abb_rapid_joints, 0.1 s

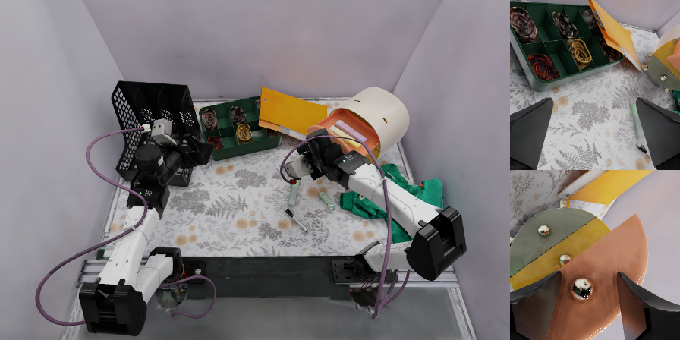R joints 34 76 61 -34 21 -94, 349 -184 208, 72 4 -70, 59 50 63, 60. L joints -4 51 39 0 20 -27, 320 211 258, 90 -39 -18, -26 -83 49, 90. Camera -185 24 955, 52 2 -86, 0 -100 -2
T_ROB_R: MoveAbsJ [33.8,76.2,61.0,-33.7,20.9,-94.5], vmax, fine, tool0;
T_ROB_R: g_MoveTo 59.8;
T_ROB_L: MoveAbsJ [-4.1,51.5,39.4,0.5,19.8,-26.6], vmax, fine, tool0;
T_ROB_L: g_MoveTo 89.9;

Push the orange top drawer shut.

T_ROB_R: MoveAbsJ [22.8,76.5,59.7,-26.8,13.6,-105.1], vmax, fine, tool0;
T_ROB_R: g_MoveTo 59.6;
T_ROB_L: g_MoveTo 90.0;
